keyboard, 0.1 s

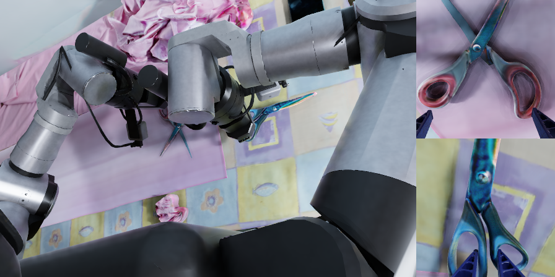R -229 644 153, 0 100 0, 40 0 -92, 20. L -447 650 230, 0 100 0, -99 0 12, 96. Camera 708, -45 88 17, 89 45 0

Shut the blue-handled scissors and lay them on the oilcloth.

R> d3 s5 q4 x20
